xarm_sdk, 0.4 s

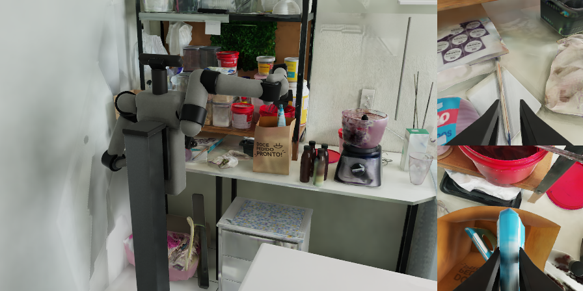R 576 -342 332, 56 13 -82, 29 -96 5, 16. L 515 99 103, 84 -32 -44, -36 -93 -1, 19. Base. Camera -1313 -804 838, 87 36 -34, 39 -92 0
right.set_servo_cartesian([575.9, -341.7, 332.4, 176.7, -35.2, 18.7])
right.set_gripper_position(151)
left.set_servo_cartesian([515.5, 99.2, 103.5, -178.8, -63.8, -22.2])
left.set_gripper_position(178)
base.move(0.0, 0.0, 0.0)

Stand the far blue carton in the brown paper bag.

right.set_servo_cartesian([583.3, -332.2, 276.4, 175.8, -34.2, 19.0])
right.set_gripper_position(0)
left.set_servo_cartesian([515.6, 99.3, 103.7, -178.8, -63.8, -22.2])
left.set_gripper_position(190)
